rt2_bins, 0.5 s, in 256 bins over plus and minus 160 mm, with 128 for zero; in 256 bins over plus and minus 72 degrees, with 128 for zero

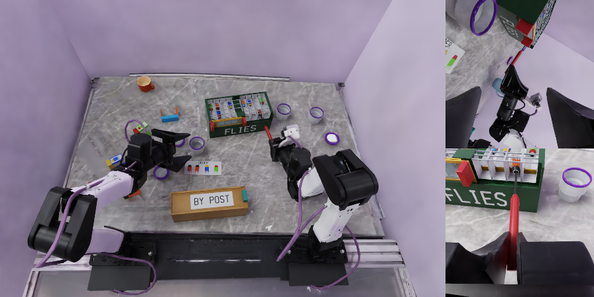R 385 -199 85, 95 28 -15, 28 -96 0, 12. L 326 116 146, 71 -55 -44, 52 -1 85, 82. Camera -164 16 965, 51 -3 -86, -1 -100 2

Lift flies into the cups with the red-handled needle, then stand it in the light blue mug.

0 131 129 128 128 128 128 255 128 128 128 128 128 128 16
